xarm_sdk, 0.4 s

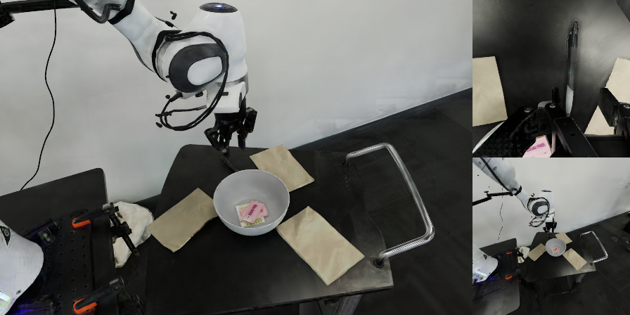R 543 96 87, 0 0 -100, 96 29 0, 45. Camera 361 -481 632, 22 69 -69, 93 -37 -7
arm.set_servo_cartesian([542.7, 95.5, 86.9, 179.9, -0.3, 106.9])
arm.set_gripper_position(434)

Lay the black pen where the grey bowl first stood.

arm.set_servo_cartesian([544.9, 93.1, 63.1, 180.0, -0.2, 105.4])
arm.set_gripper_position(424)
